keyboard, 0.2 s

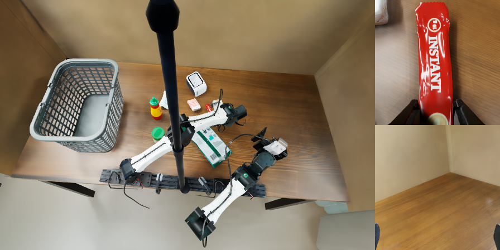R 400 793 361, 60 3 80, 79 18 -59, 102. L 166 970 562, -21 80 57, 95 4 31, 25. Camera 988, 1 88 47, 100 -2 0

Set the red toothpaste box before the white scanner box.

L> a1 f1 s1 x5
